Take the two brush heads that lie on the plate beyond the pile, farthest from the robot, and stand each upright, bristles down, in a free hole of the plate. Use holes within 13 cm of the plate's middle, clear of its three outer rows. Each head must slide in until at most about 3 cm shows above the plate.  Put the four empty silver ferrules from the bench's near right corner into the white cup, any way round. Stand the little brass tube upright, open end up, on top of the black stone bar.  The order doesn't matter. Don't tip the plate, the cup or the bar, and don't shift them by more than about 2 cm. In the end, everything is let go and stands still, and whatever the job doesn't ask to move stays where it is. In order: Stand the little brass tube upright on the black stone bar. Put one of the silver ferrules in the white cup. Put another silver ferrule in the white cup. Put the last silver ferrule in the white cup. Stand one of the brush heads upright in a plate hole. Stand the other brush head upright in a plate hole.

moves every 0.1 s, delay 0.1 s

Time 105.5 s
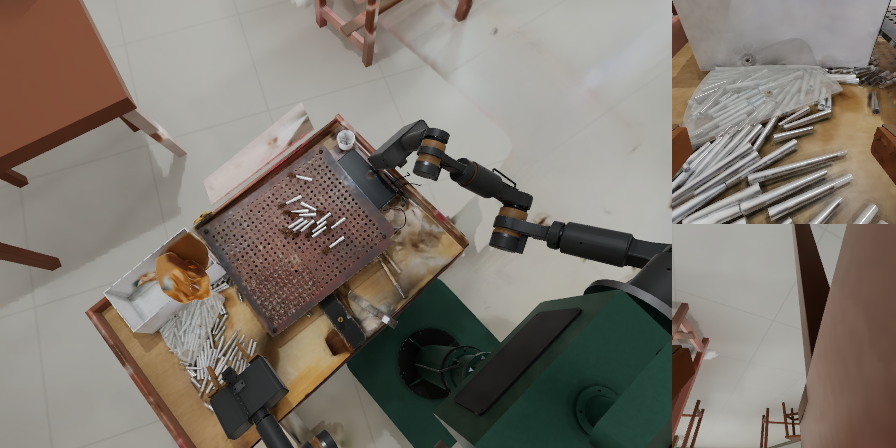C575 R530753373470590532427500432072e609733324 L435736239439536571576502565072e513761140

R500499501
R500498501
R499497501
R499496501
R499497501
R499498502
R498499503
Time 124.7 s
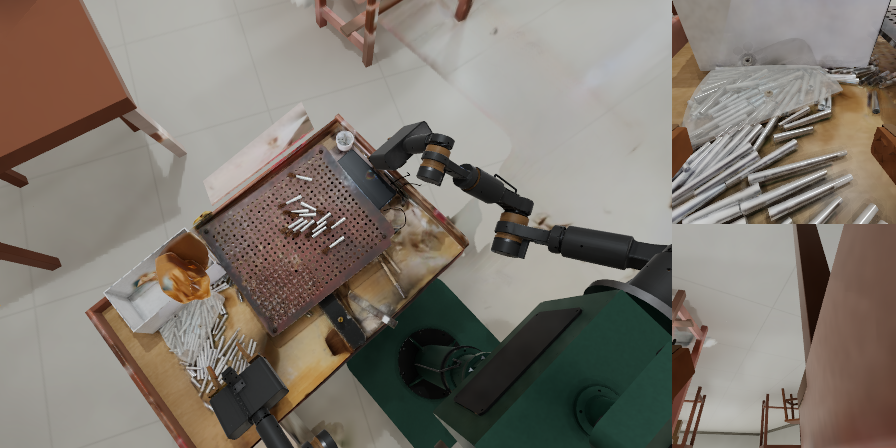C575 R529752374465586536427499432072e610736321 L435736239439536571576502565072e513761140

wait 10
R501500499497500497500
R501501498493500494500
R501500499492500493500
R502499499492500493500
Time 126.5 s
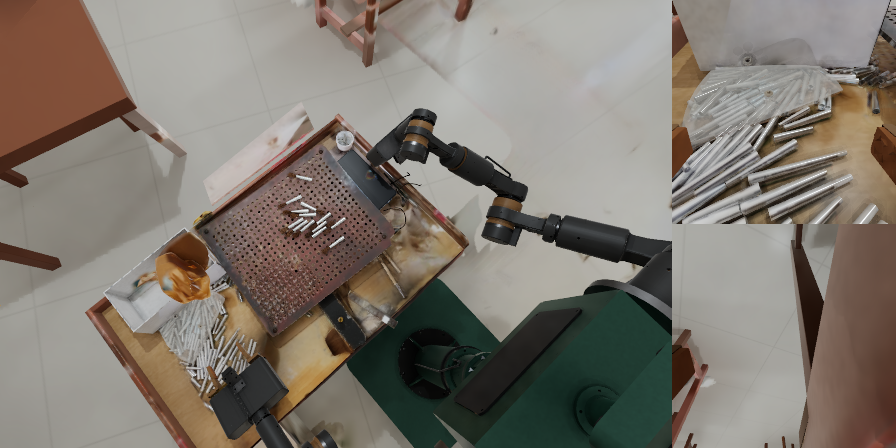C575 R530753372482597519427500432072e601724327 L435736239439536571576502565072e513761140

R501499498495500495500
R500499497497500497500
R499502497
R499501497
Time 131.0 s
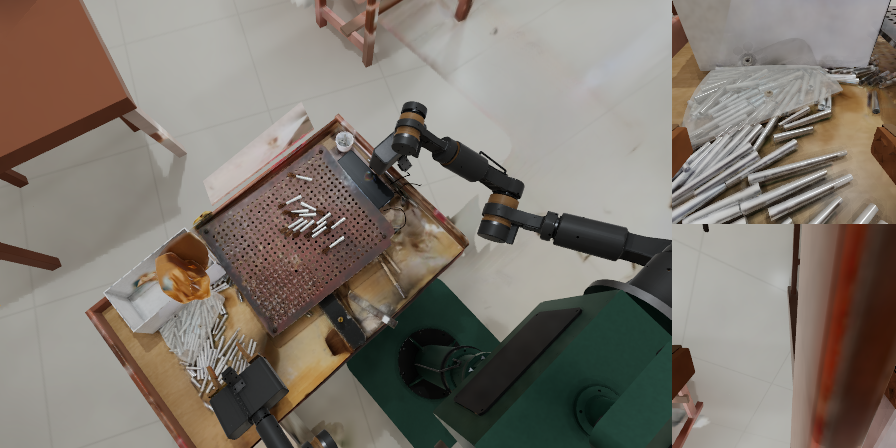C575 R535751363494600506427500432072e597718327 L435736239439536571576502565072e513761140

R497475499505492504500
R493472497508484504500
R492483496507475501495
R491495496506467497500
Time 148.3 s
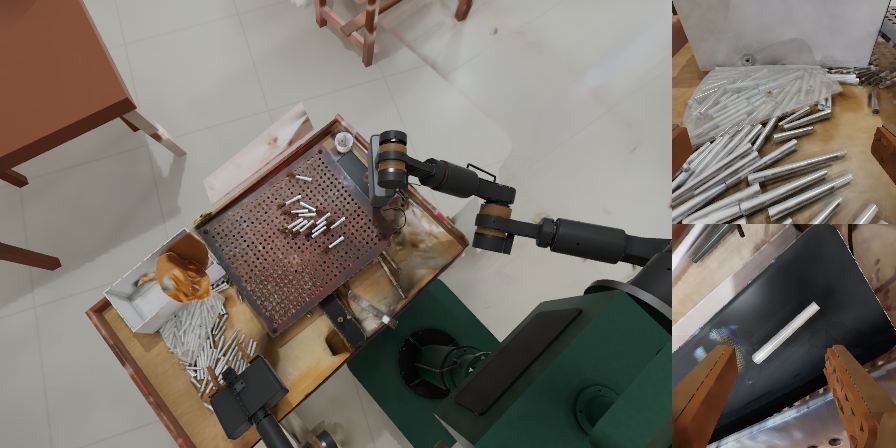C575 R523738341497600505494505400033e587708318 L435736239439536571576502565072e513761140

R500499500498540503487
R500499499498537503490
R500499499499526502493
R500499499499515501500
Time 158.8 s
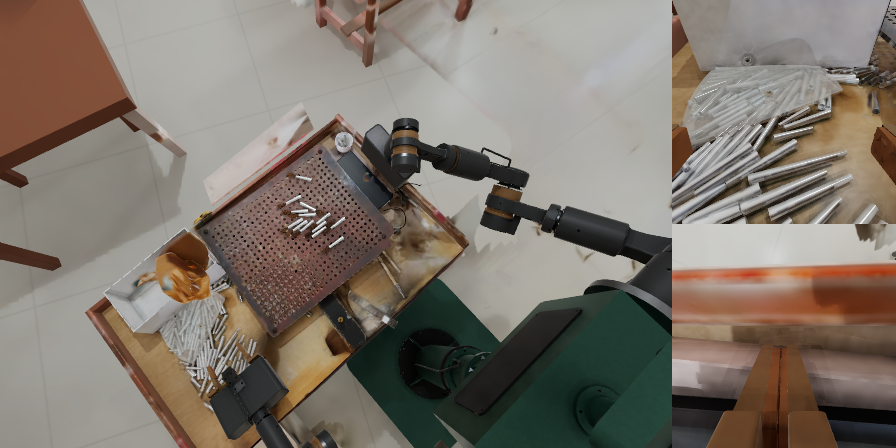C575 R527748355492599508564511424000e598715332 L435736239439536571576502565072e513761140

R501501499
hold
hold
hold
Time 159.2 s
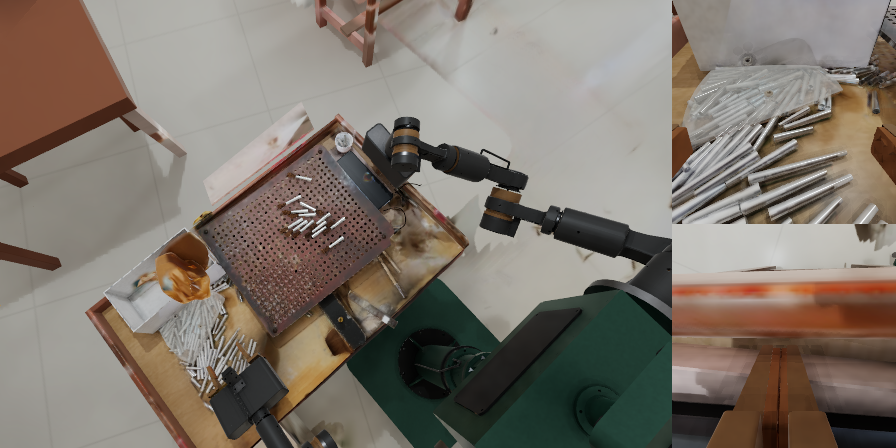C575 R528749355492599508564511424000e598715331 L435736239439536571576502565072e513761140

R500501500
R500500500
R500500500
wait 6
R500488500500497500500
R499475500501495501500
R486464498508481505514
R473459495515467508508
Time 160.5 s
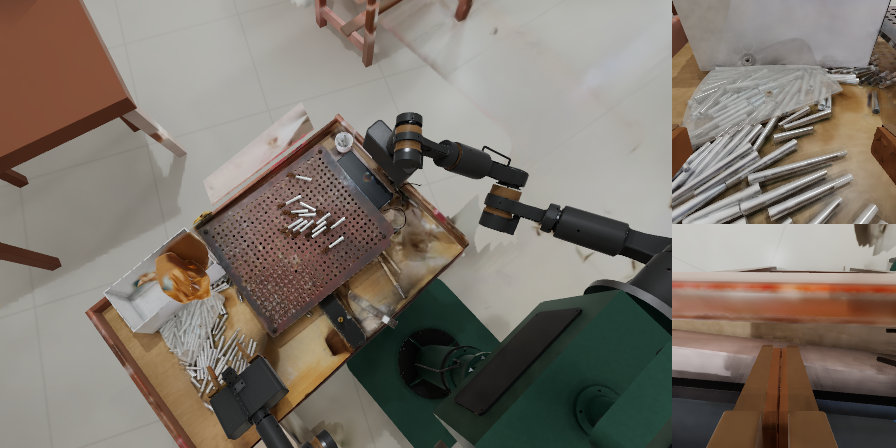C575 R527742355490599510571514431003e597713332 L435736239439536571576502565072e513761140

R467461494519462510509
R465465494520460511505
R466475494521460509508
R466484494522460508505e507508503
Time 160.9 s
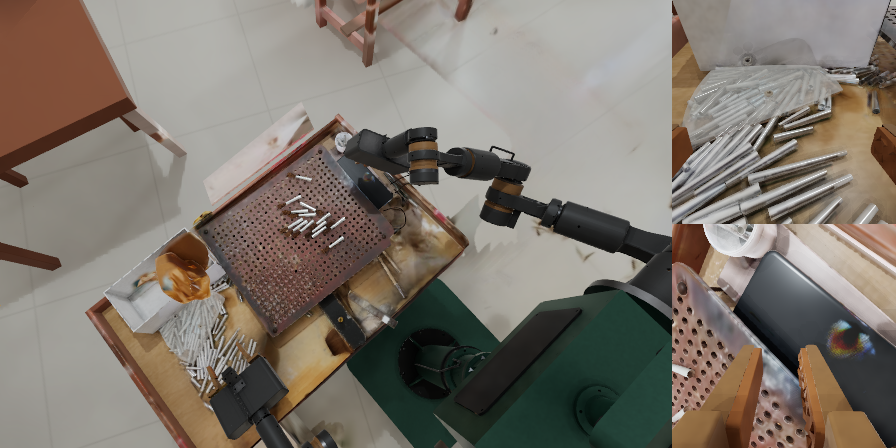C575 R512726352465590524592538490016e598711335 L435736239439536571576502565072e513761140

R466499495523460506500e510516500
R466513495525461505500
R468516496527463504500
R468513496528465504500
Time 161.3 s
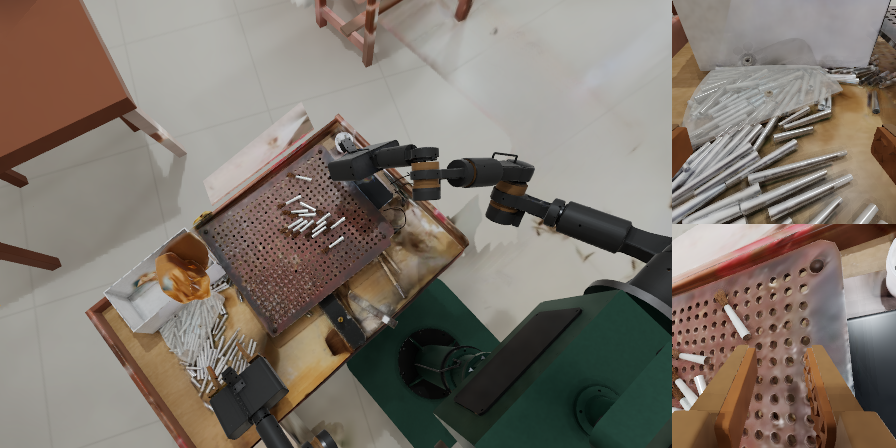C575 R496725350440576526571536560019e602715337 L435736239439536571576502565072e513761140

R471508496528468504500
R473505495528471504500e508507502
R481502497520480503500e503506498
R489502497511488501500
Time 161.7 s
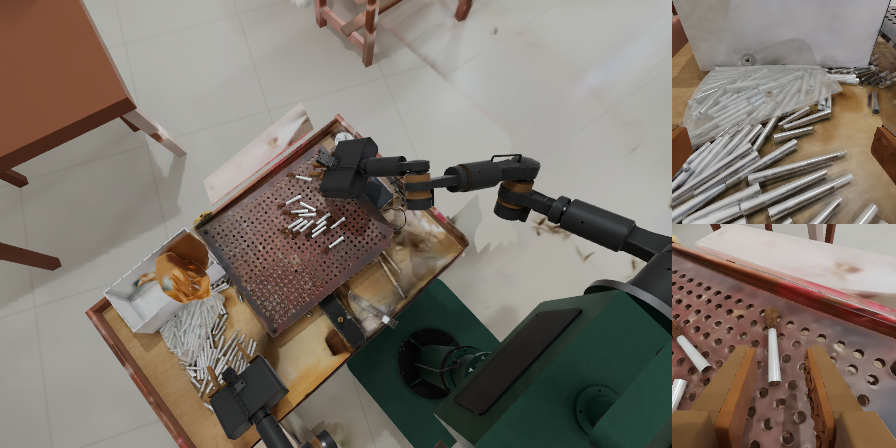C575 R482728347423560522530504595019e607718339 L435736239439536571576502565072e513761140

R495500499505494500500
hold
hold
hold
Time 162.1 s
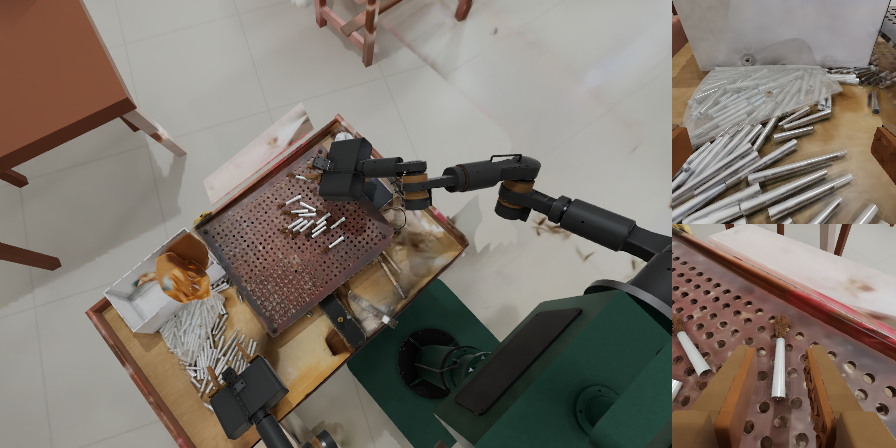C575 R481728347422559520524499597019e608719339 L435736239439536571576502565072e513761140

hold
R498507500500501500500
R497514499499501499500
R496519500
R494521500500501499500
R496517501
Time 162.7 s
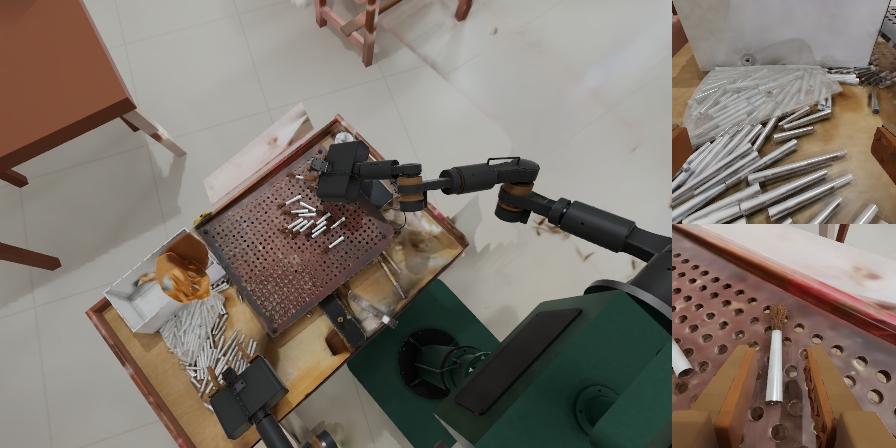C575 R480734348423560521526499597019e608720338 L435736239439536571576502565072e513761140

R497511500
R498506500
hold
hold
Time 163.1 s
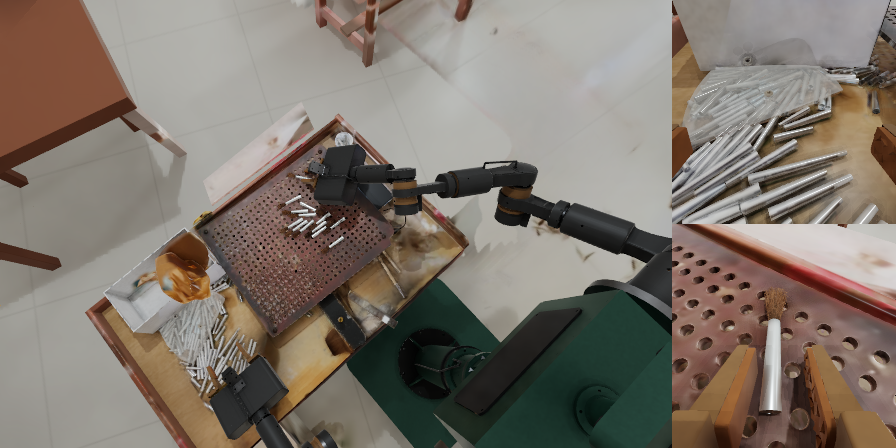C575 R478738348423560522526499596019e607721337 L435736239439536571576502565072e513761140

hold
R499501498
R499502496
R500502498499500500481
R500501499499500500481
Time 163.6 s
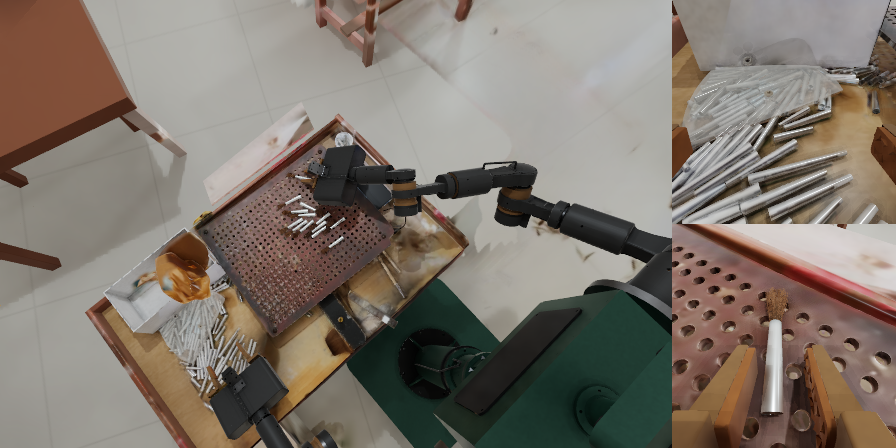C575 R478738348423560522526498596015e607721336 L435736239439536571576502565072e513761140

R500501499500500500490
hold
hold
hold
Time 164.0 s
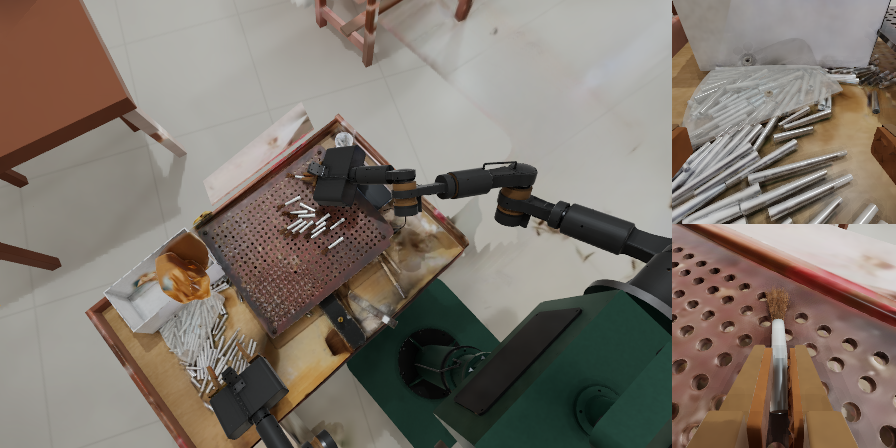C575 R478738347423559522526499597006e607721336 L435736239439536571576502565072e513761140

R500489499494504501506
R500477499490508503500
R502477496480517505500
R505482492470524507500
R506488490467526508500e490513473
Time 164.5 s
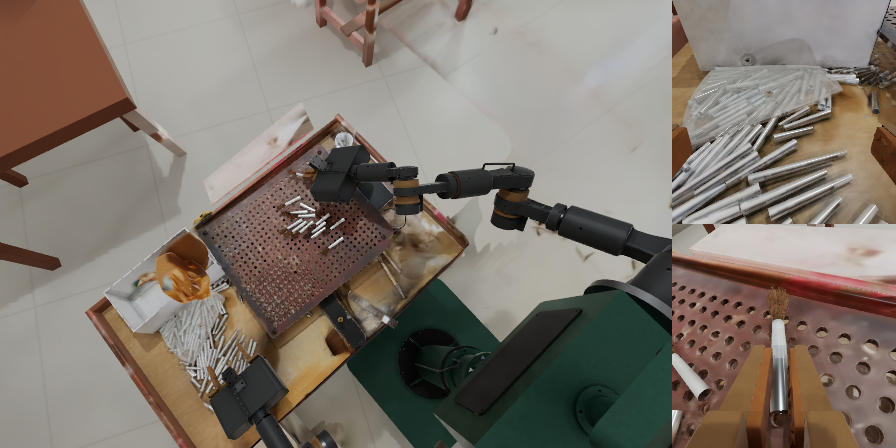C575 R479731346424561522545524586006e604721333 L435736239439536571576502565072e513761140

R506493490466527508500e490513470
R505495487466526507500
R506495488467526507500
R507495488467527508500
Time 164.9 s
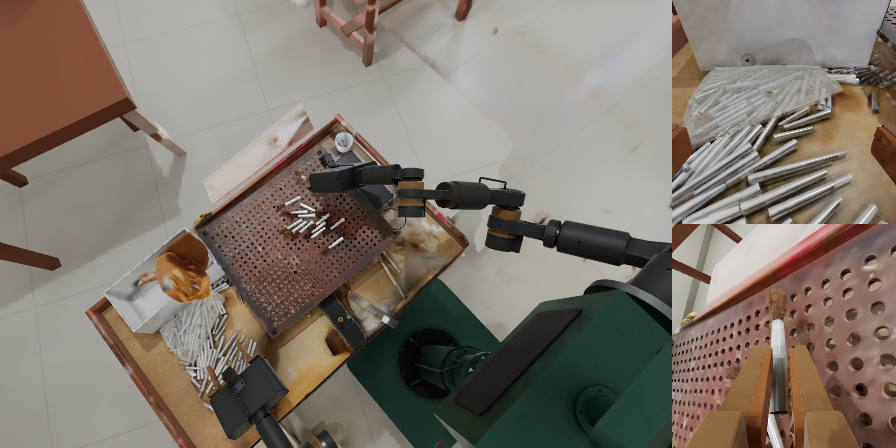C575 R482728342426564521567565537006e600725321 L435736239439536571576502565072e513761140

R507495488467527507500
R507495488468528506500
R507495487468529506500
R507495487468529506500
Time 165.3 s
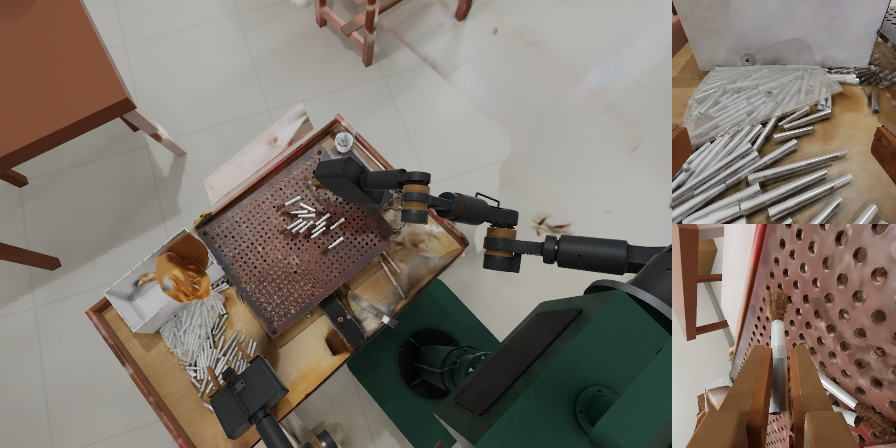C575 R486726337428567521560574470006e597727310 L435736239439536571576502565072e513761140

R507495488468529505500
R507496488468529505500
R506496488468529505500
R507496487469529502500
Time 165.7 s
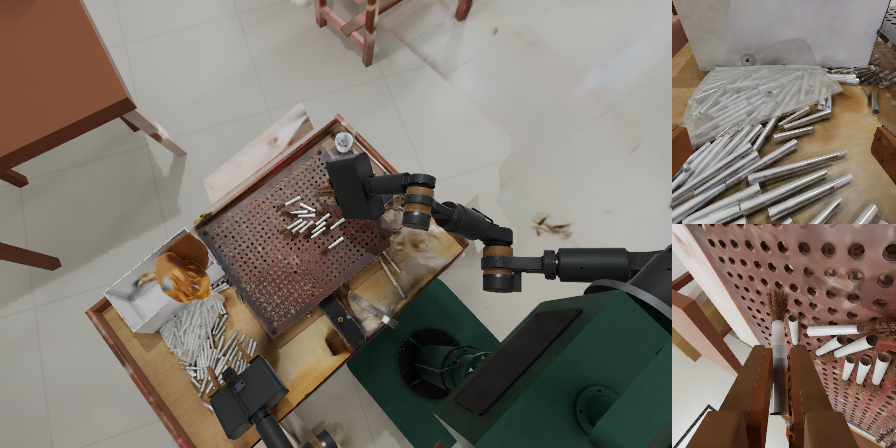C575 R490725333432571519527548417006e592725298 L435736239439536571576502565072e513761140

R508496487470529499500
R506498489473528494500
R506500490475525490500e483473509
R503498493483517493500e490481513
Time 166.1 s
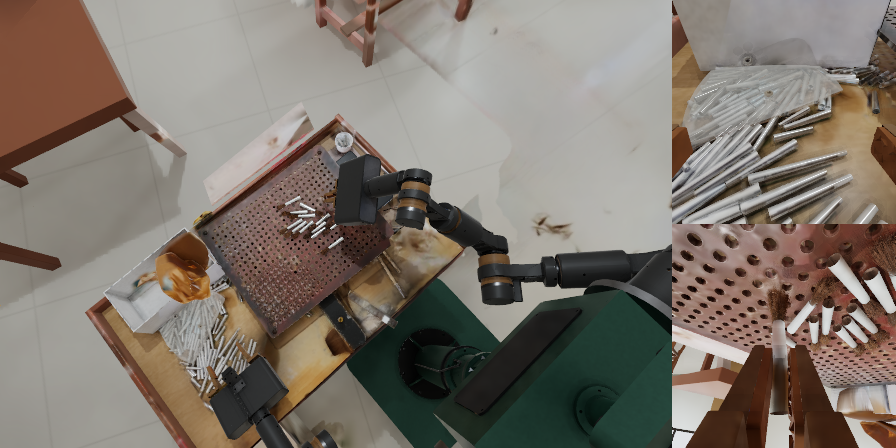C575 R493725327444582513485505401006e586718292 L435736239439536571576502565072e513761140

R501498498491510496500
R501500499496505498500
hold
hold
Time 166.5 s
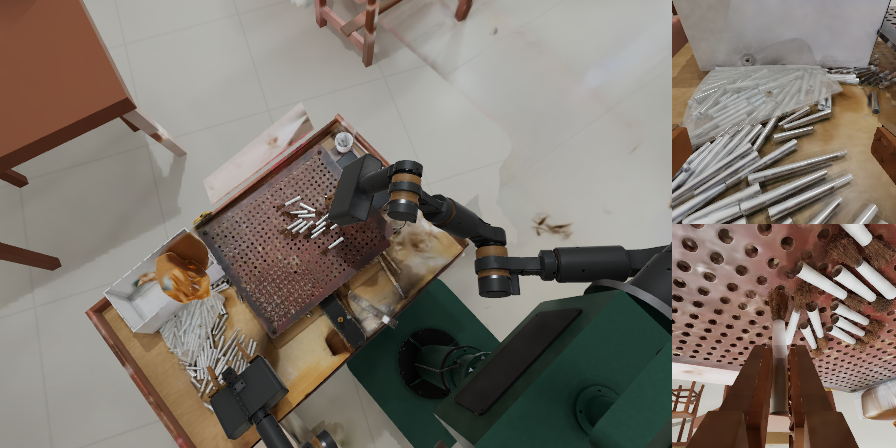C575 R494725326450586509471493404006e583713295 L435736239439536571576502565072e513761140

hold
R500502503
R500505505
R501506505
R501505504
R500503502e502502509
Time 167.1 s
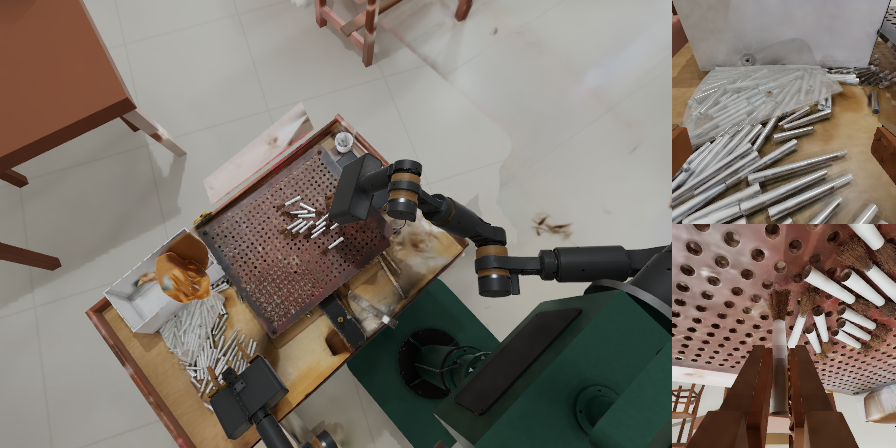C575 R494726328450586509471494404006e584714296 L435736239439536571576502565072e513761140

Re502501508
R500500502
hold
hold
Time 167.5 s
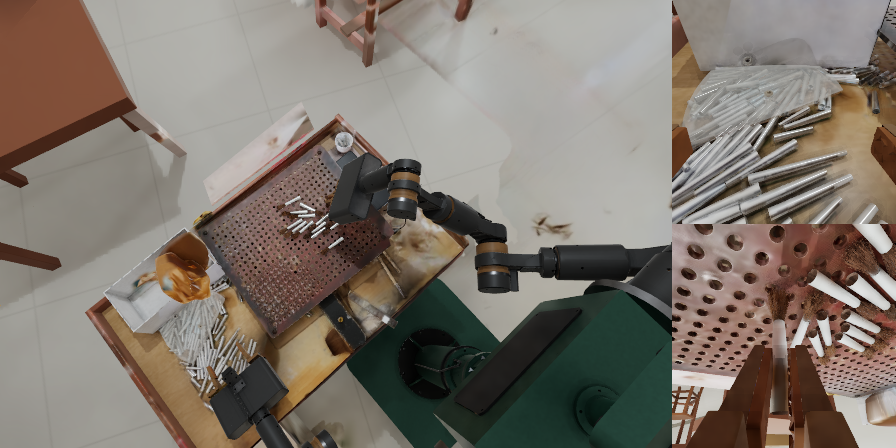C575 R494727328450586509472493404006e584714298 L435736239439536571576502565072e513761140

R500500502
R500501503
R500501502
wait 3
R500502500
R500503500
R500503500
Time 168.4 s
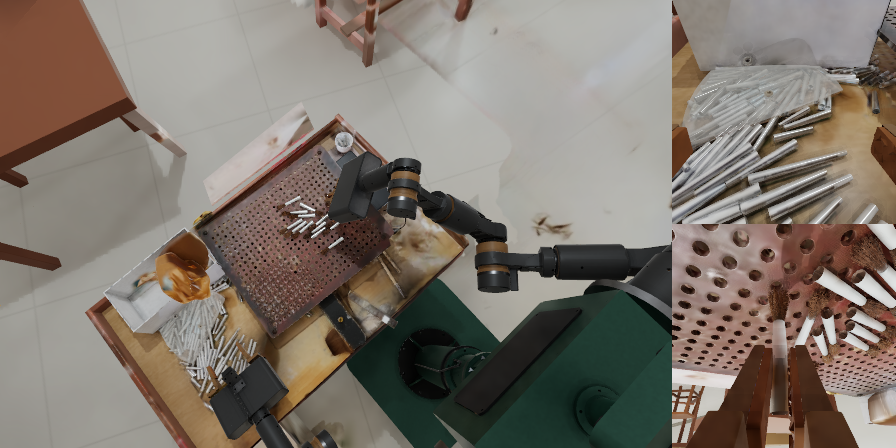C575 R494727329450586509471493404006e585715298 L435736239439536571576502565072e513761140

R500503500
R500503500
R500504500e503503507
R500504500e503503507
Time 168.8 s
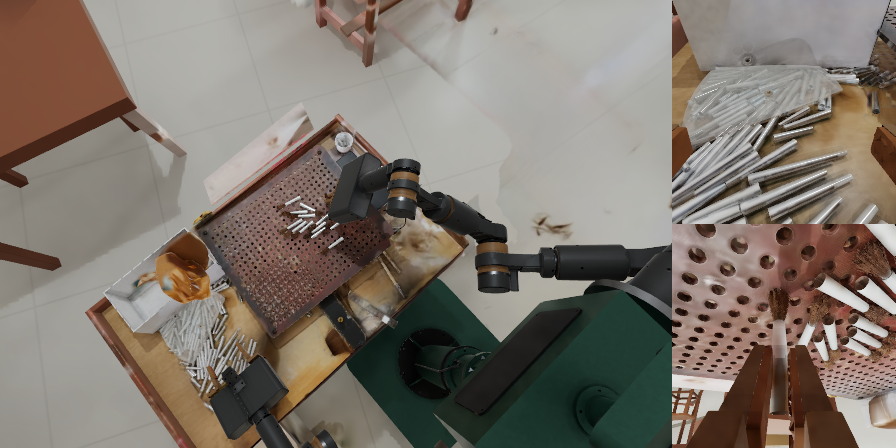C575 R494729329450586509471493404006e585715298 L435736239439536571576502565072e513761140

R501503501
hold
hold
hold
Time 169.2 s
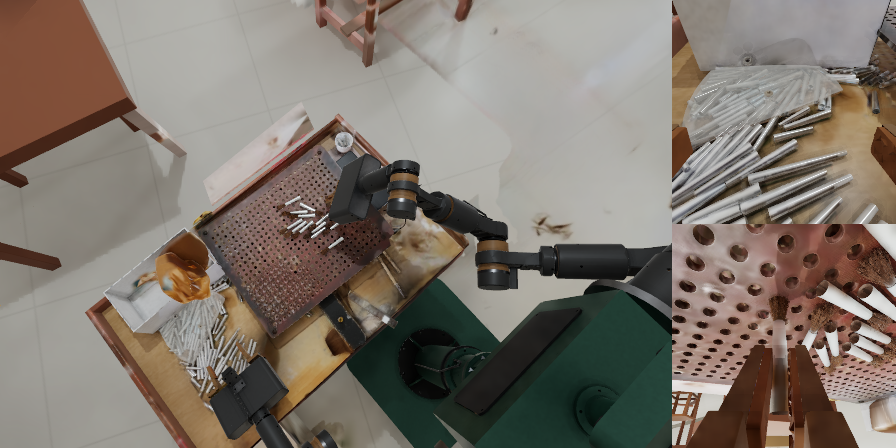C575 R494730329451586509472493404006e586716299 L435736239439536571576502565072e513761140

hold
R500504500
R500509500
R501513500
R501514500
R500512500
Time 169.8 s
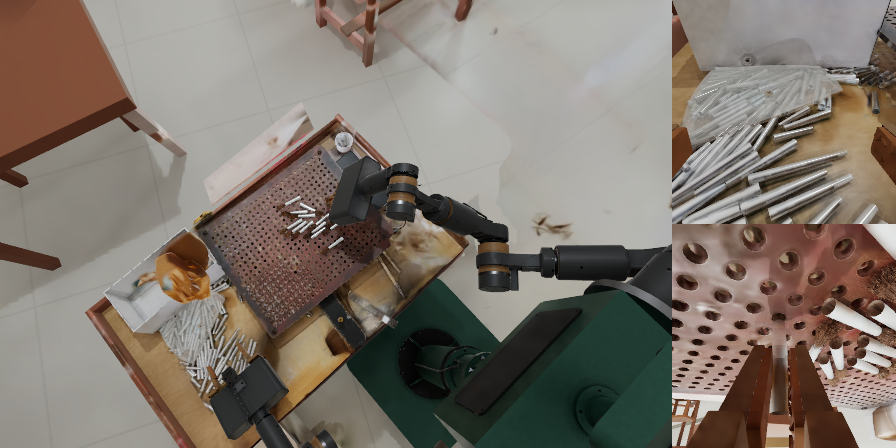C575 R494734329450586509471493404006e587718299 L435736239439536571576502565072e513761140

R500509500
R501505500500500500514
R500502500500500500512
R500500500500500500505
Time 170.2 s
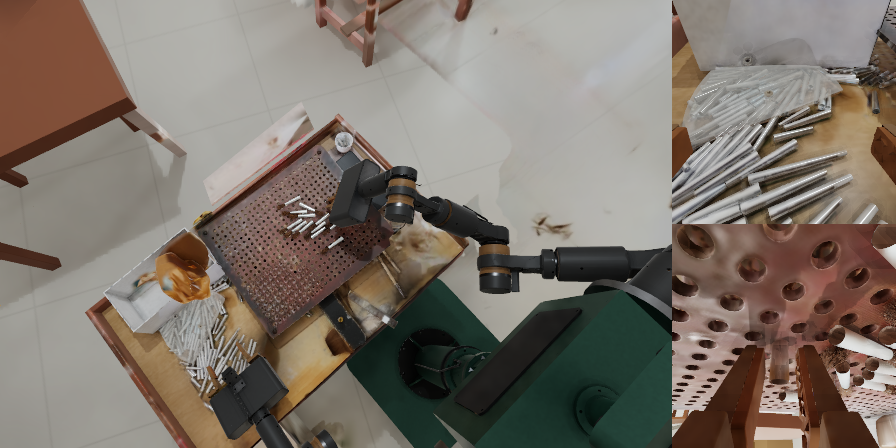C575 R494737329450586509471493405015e588720298 L435736239439536571576502565072e513761140

hold
hold
hold
R500488500498502500500
R499476500496504501500
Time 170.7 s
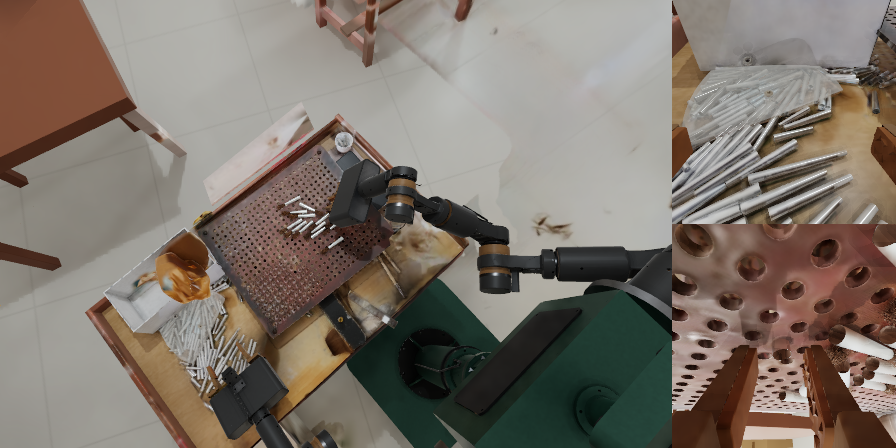C575 R494736329451586509471493405018e588719298 L435736239439536571576502565072e513761140

R495478502484516502500
R492485502472527503500
R490490502469529504500
R490495502467530504500
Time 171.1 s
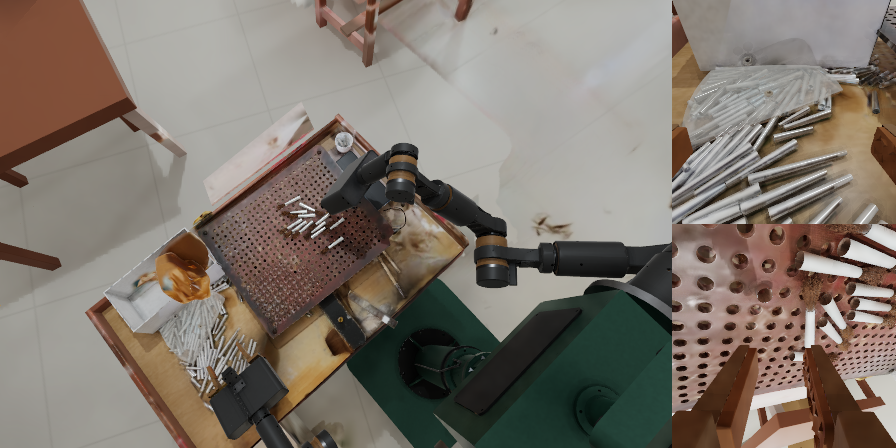C575 R492728330448586498445465424018e584713301 L435736239439536571576502565072e513761140

R491497502466531503500e501500511
R491498502466531503500e504505509
R491500504466531502500
R490500503465530502500
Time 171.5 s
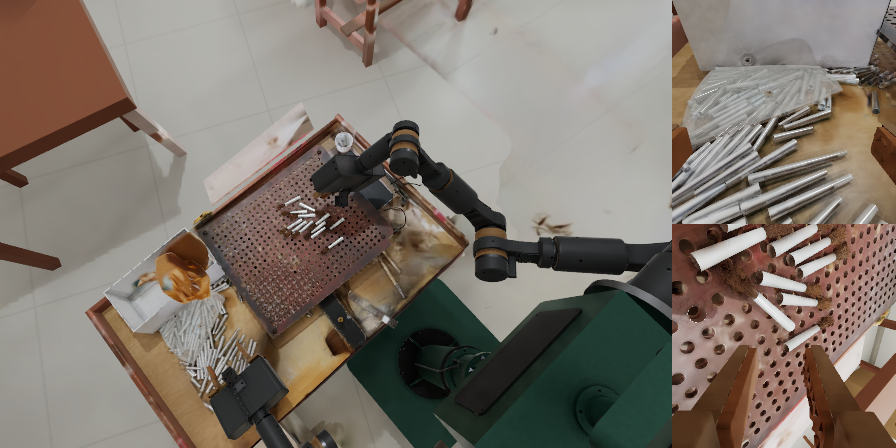C575 R487727331437575480424435495018e584713303 L435736239439536571576502565072e513761140

R489499502464528501500
R489500501462527499500e504507504
R490501501462526499500e506510502
R491502504463527499500
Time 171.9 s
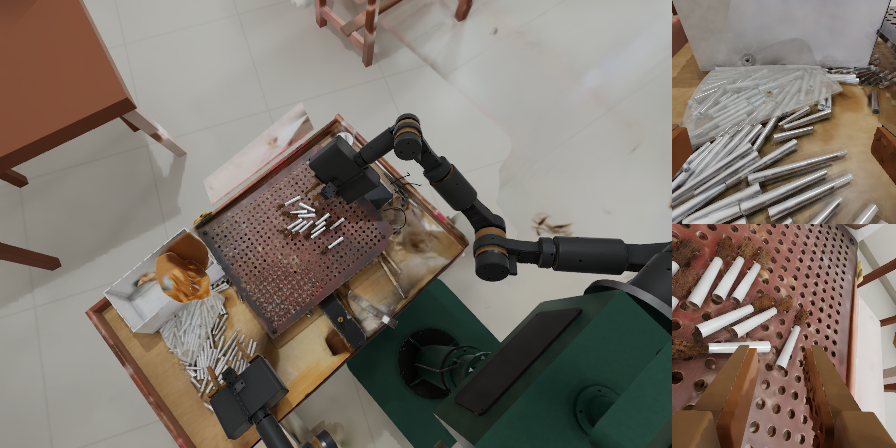C575 R482726331427562471434448554018e584714303 L435736239439536571576502565072e513761140

R485504503467524492500
R479506503471519486500
R483504503481512488500e496482525
R488502503490505490500e504488536
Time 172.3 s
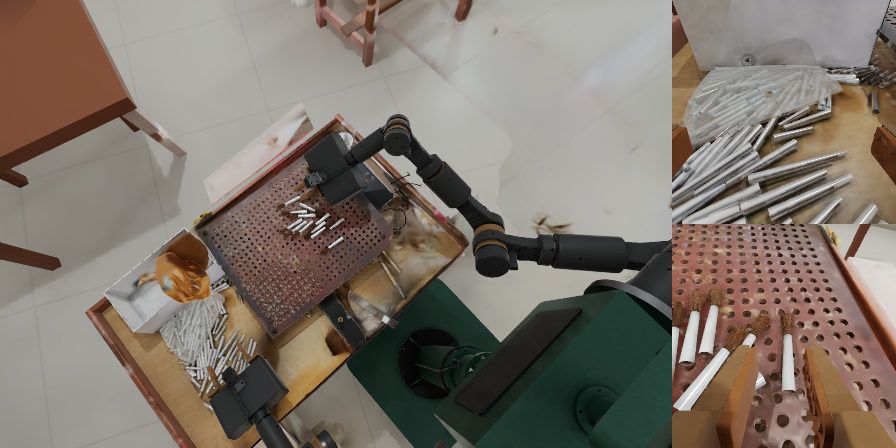C575 R475728332425558467457495590018e584712306 L435736239439536571576502565072e513761140

R495503504496502494500
R501503505
hold
hold
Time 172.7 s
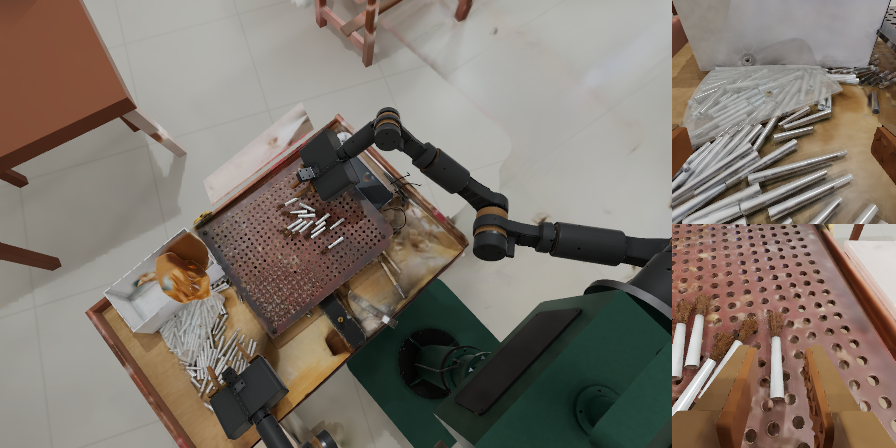C575 R473729334428561467458500591018e585709313 L435736239439536571576502565072e513761140

hold
R498506498499500500500
R495513496498499501500
R494517495498498501500
R494519495498499500500
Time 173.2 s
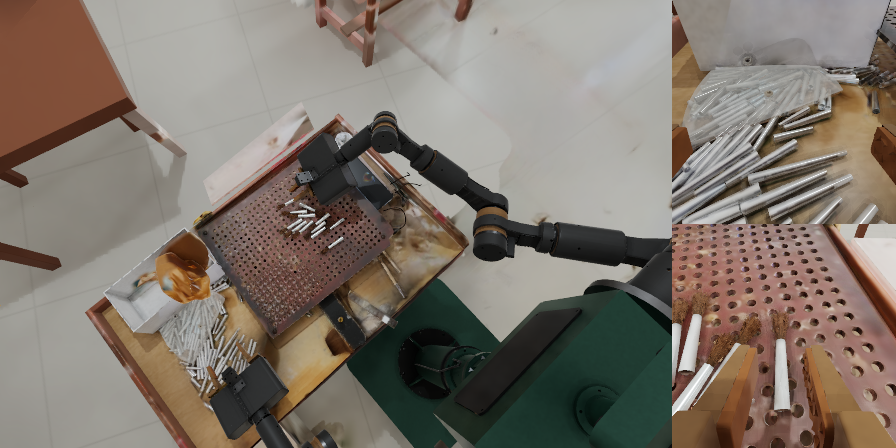C575 R472733332428560465457501590018e585710313 L435736239439536571576502565072e513761140

R495515496
R497512497e504502507
R498506499e504502507
R501503502
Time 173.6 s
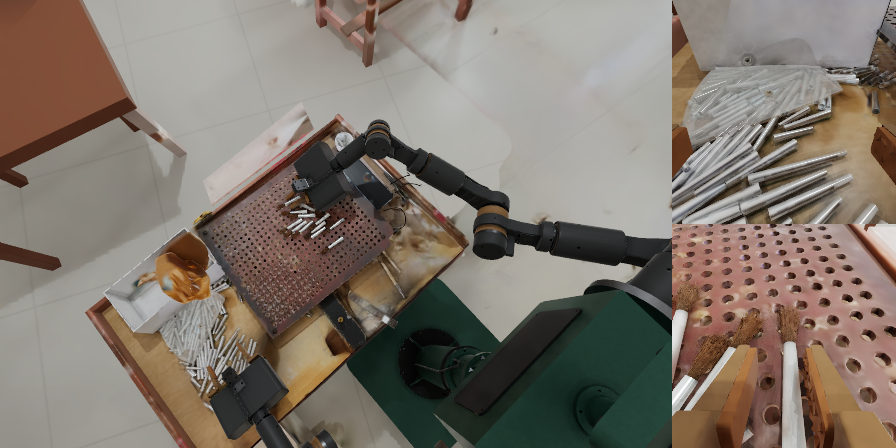C575 R469738330428559463456502590018e585710315 L435736239439536571576502565072e513761140

hold
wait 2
R499502502
R499503503
R500502502500499500482
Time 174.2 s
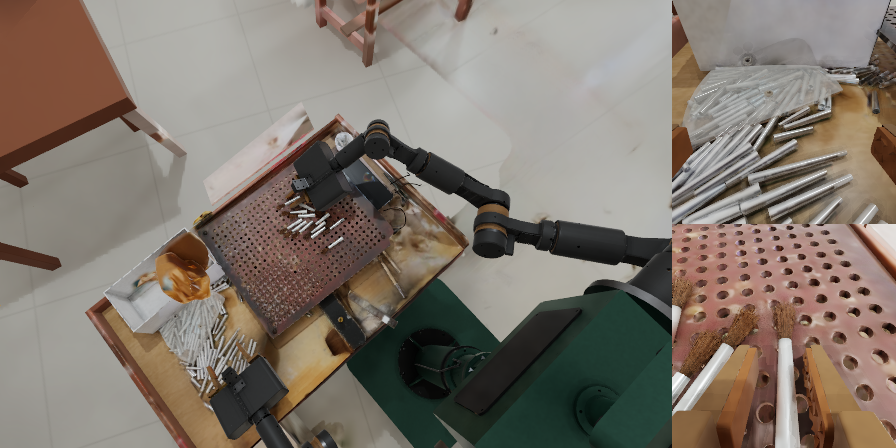C575 R469738331428559464456502590018e586710316 L435736239439536571576502565072e513761140

R500501501500499500482
R500500500500500500492
R501503502
hold
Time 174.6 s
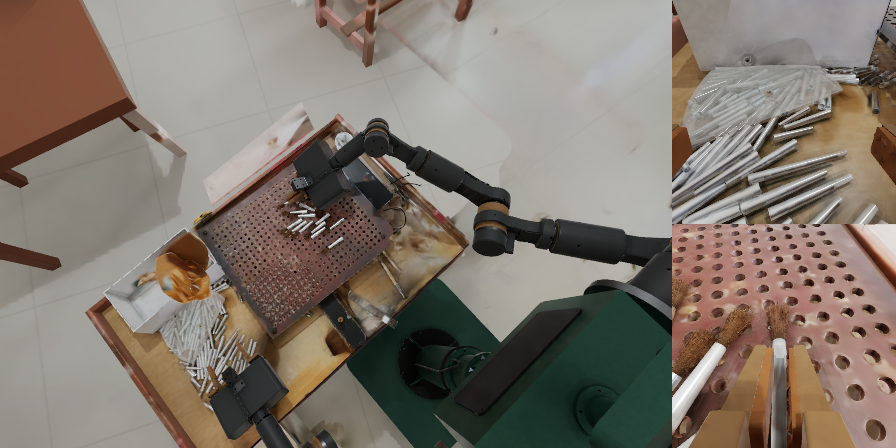C575 R469738331428558463456502590005e586709316 L435736239439536571576502565072e513761140

hold
R500500499500500500514
R500500499500500500511
R501501500500500500505
hold
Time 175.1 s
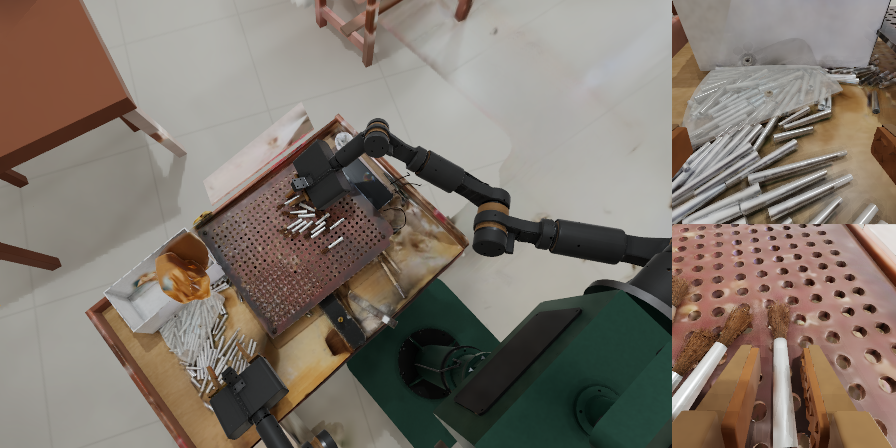C575 R469738331427558463456501590016e586709316 L435736239439536571576502565072e513761140

hold
hold
R500500500500500500485
R500500500500500500485
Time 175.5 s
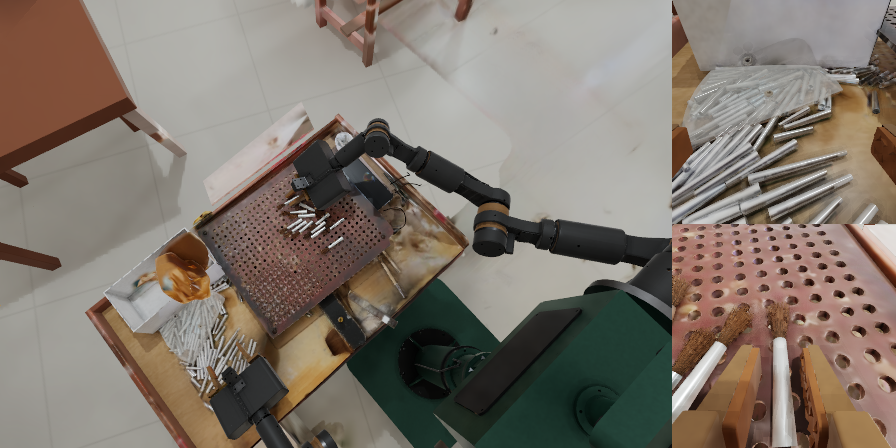C575 R469738331427558464456501590011e586710316 L435736239439536571576502565072e513761140

R500500499500500499493
hold
hold
hold
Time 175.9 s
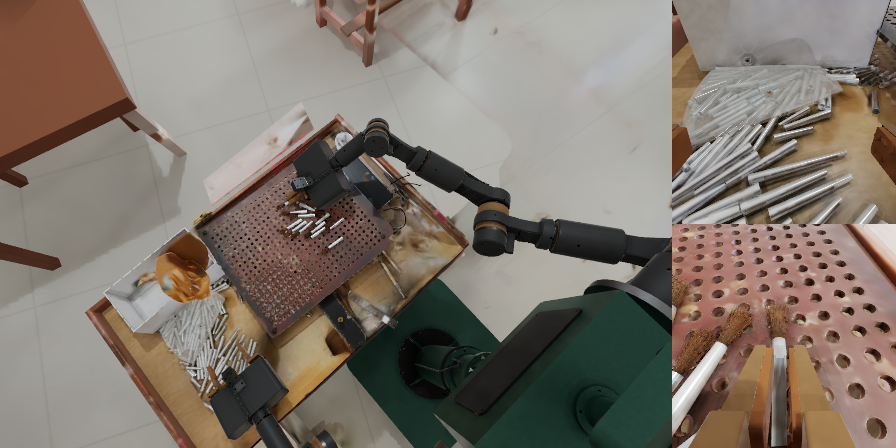C575 R469738331428559463456502590005e586709316 L435736239439536571576502565072e513761140

hold
R500500500500500500514
R500500500500500500511
R500500500500500500505
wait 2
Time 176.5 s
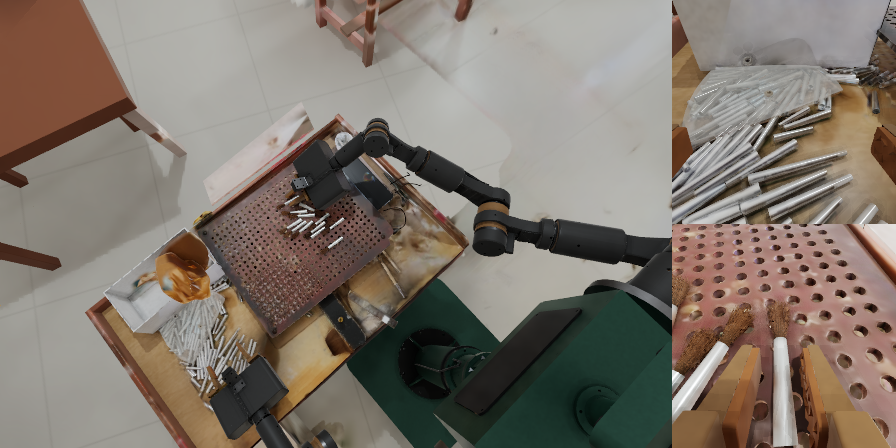C575 R469738331428559463456502590016e586709316 L435736239439536571576502565072e513761140

hold
R500500500500500500485
R500501500500500500485
R500500499499500500494
hold
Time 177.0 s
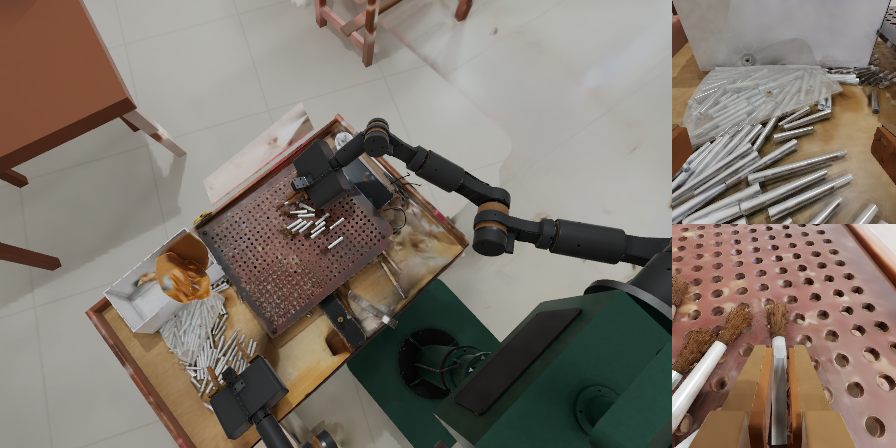C575 R469738331428559464456502590005e586709316 L435736239439536571576502565072e513761140

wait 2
R500500500500500500514
R500500500500500500511
R500500500500500500505
hold
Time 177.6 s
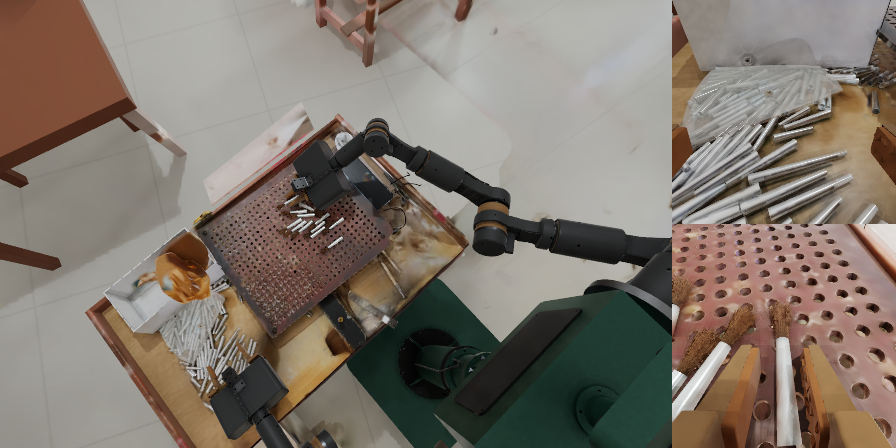C575 R469738331428559463456502590016e586709316 L435736239439536571576502565072e513761140

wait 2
R500501500
R500502500
R500501500500500500485
R500501500500500500485
